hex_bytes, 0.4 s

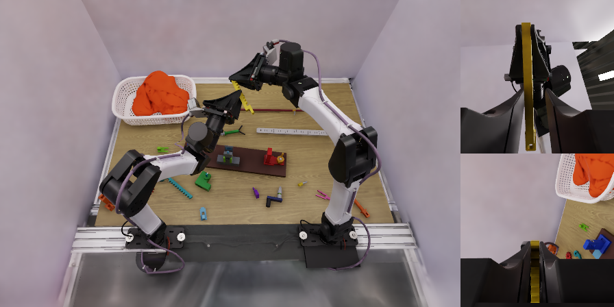R 16 605 629, -88 18 44, 29 94 19, 10. L 26 609 554, 36 -32 88, -30 -93 -22, 26. Camera 938, 0 87 49, 100 -1 0

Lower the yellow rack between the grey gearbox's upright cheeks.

8077EA7F780E7FB7F9FFF9197946BA8AA828951AF6
